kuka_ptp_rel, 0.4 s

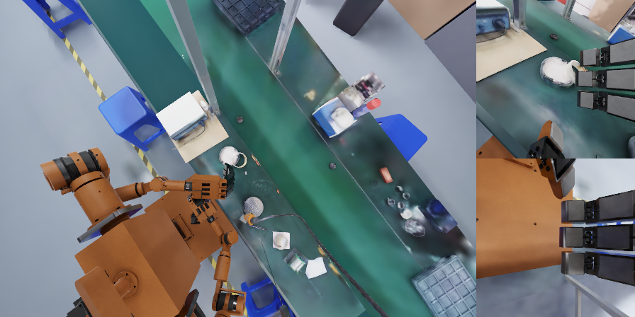R joints 106 -91 -143 -44 -47 -54 46, 95 80 -166, -16 -9 -98, -77 -61 18, 14, tips -134 -60 124, -112 -76 118, -91 -103 116, -69 -128 104. L joints -49 -89 -67 125 -68 -19 -59, 311 119 82, 14 48 -86, 97 8 21, 57, tips -132 58 130, -149 121 129, -123 147 129, -101 174 116. Camera 424 53 1168, 5 8 -100, 81 -58 -1

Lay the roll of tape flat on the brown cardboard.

R: PTP_REL {A1 0.96, A2 -0.28, A3 0.11, A4 1.00, A5 0.25, A6 -0.57, A7 0.34}
R: GRIP(13.2)
L: PTP_REL {A1 -2.45, A2 -24.79, A3 -8.26, A4 -1.60, A5 25.08, A6 -12.84, A7 -12.71}
L: GRIP(83.8)
L: SET_thumb({thumb_x 0.1, thumb_y -6.0, thumb_z 4.6})
L: SET_index({index_x -24.4, index_y 21.6, index_z -3.3})
L: SET_middle({middle_x -25.2, middle_y 24.0, middle_z -3.5})
L: SET_ring({ring_x -22.5, ring_y 23.0, ring_z -3.2})
